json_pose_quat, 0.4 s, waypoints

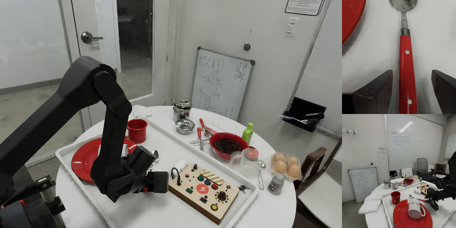R 392 30 30, 66 31 -69, 57 -80 19, 36. Camera 73 -362 582, 64 59 -49, 70 -71 6
{"arm": {"position": [0.392, 0.030, 0.030], "rotation": [0.035, -0.863, -0.314, -0.395], "gripper": 0.036}}

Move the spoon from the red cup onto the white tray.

{"arm": {"position": [0.387, 0.028, 0.073]}}
